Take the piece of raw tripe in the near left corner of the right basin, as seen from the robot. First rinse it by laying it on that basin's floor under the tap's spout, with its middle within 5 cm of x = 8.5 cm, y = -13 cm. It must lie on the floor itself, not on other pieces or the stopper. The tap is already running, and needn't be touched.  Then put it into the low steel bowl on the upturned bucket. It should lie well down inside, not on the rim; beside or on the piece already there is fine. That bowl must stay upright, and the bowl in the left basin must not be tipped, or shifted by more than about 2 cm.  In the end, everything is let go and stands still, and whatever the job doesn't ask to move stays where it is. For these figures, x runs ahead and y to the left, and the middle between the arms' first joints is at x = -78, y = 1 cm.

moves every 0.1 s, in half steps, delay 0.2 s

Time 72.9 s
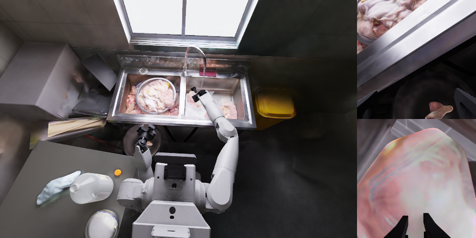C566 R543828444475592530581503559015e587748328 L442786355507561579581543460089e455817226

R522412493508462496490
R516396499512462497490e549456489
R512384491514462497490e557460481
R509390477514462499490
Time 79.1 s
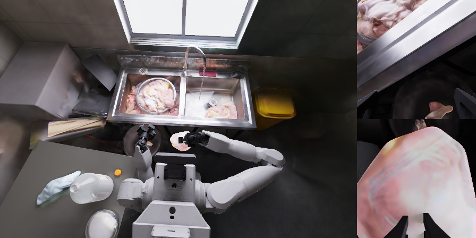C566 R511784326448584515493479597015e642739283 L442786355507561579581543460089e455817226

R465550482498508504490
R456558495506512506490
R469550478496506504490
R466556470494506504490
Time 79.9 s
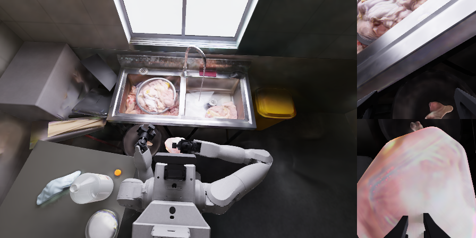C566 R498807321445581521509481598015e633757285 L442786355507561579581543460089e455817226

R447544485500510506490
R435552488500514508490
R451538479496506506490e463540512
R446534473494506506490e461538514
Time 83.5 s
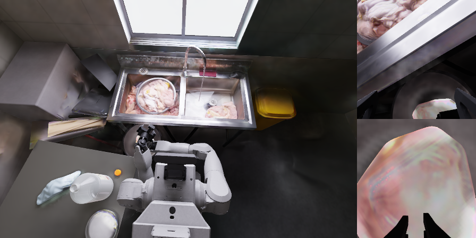C566 R422866345452581533538485591015e551794304 L442786355507561579581543460089e455817226

R476528501494496500490e469514482
R478526501e469516478
R484526495496498500490
R485526485494496500490
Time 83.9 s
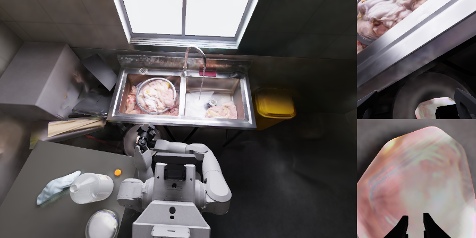C566 R420874348453583529537489592015e545795302 L442786355507561579581543460089e455817226

R483518489
R482510495498498502490e483512481
R481508491e483514479
R485514487496498502490
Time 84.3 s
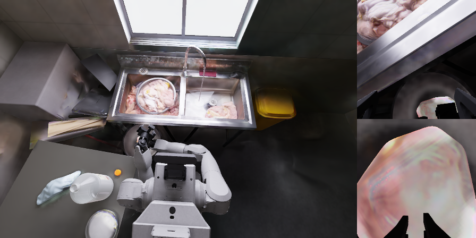C566 R420877349453584526536491593015e543796301 L442786355507561579581543460089e455817226

R487518483
R485510489
R485500491
R487498489
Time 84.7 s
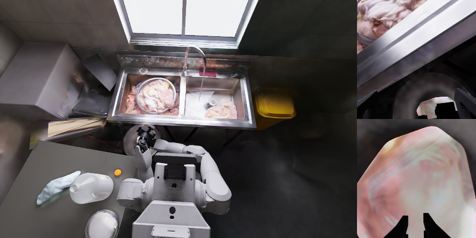C566 R419880348452584524536493593015e541797299 L442786355507561579581543460089e455817226

R489498489
R489498487
R489498489
R491500488
R491500490
R496500492
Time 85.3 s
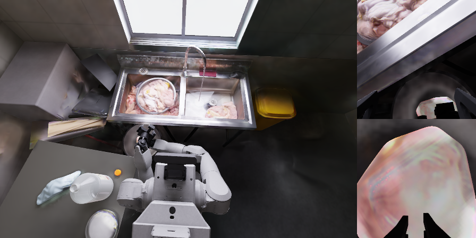C566 R418880348452584525535493593015e540797299 L442786355507561579581543460089e455817226

R498500496
hold
hold
hold
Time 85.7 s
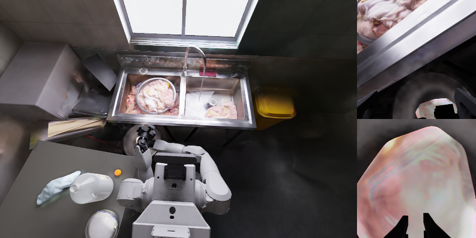C566 R418880347451584524535493593015e540797299 L442786355507561579581543460089e455817226

R500508500
R502516500
R502514500500500498540
R502508500500500498540
R504506498498500498534
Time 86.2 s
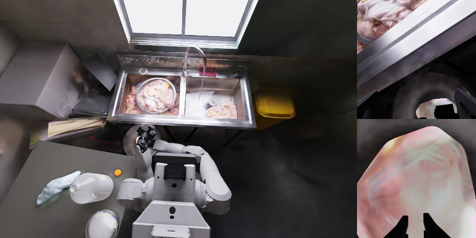C566 R417881347451584525535493593032e539797299 L442786355507561579581543460089e455817226

R508510500498500498513
R512512501
R510508501
R508506502
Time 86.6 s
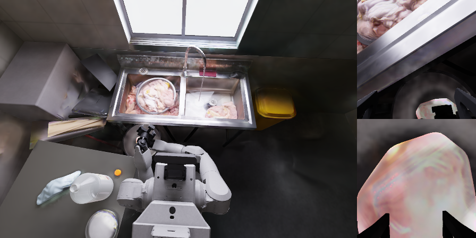C566 R416880347450583524534493594055e539797299 L442786355507561579581543460089e455817226

R504504500e500506492
R524470491e538510494
R541436480
R557422473
R561424475
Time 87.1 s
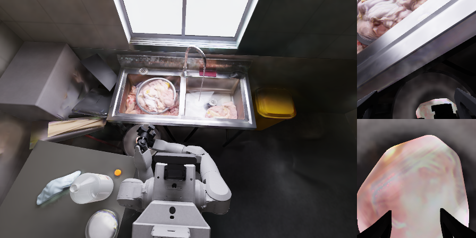C566 R419873346450583525534493594055e544797298 L442786355507561579581543460089e455817226

R559422477
R557422477
R533454484
R514486493e519492509
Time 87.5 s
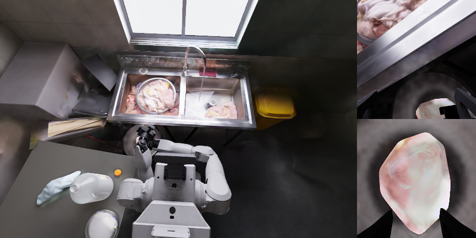C566 R429857341451583525534493594055e558797299 L442786355507561579581543460089e455817226

R506506500e503492510
hold
hold
R498494504
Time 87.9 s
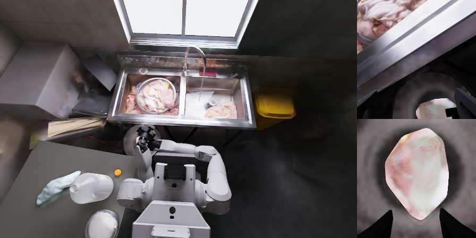C566 R432857339452584524534493594055e562796299 L442786355507561579581543460089e455817226

hold
hold
hold
hold
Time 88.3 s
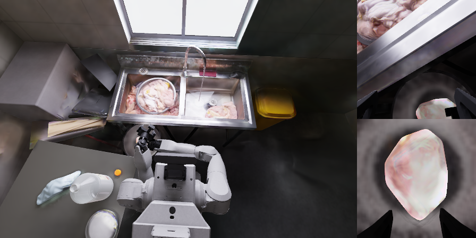C566 R432856340451584524535493594055e562796299 L442786355507561579581543460089e455817226

hold
hold
hold
hold
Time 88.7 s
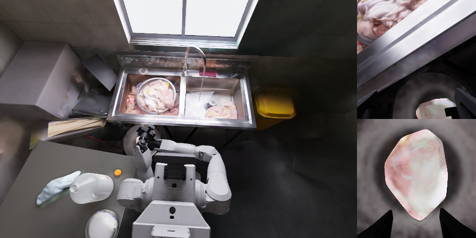C566 R432856340451584524535493594055e562796299 L442786355507561579581543460089e455817226

hold
hold
hold
hold
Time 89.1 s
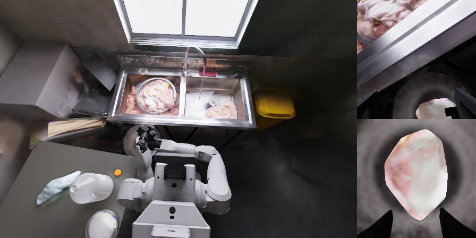C566 R432856340451584524534493594055e562796299 L442786355507561579581543460089e455817226

hold
hold
hold
hold
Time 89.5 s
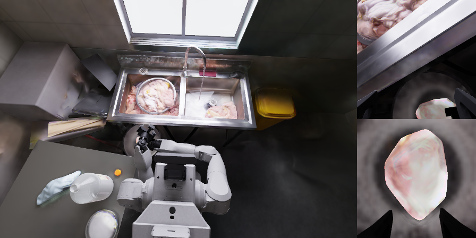C566 R432856340451584524534493594055e562796299 L442786355507561579581543460089e455817226

done
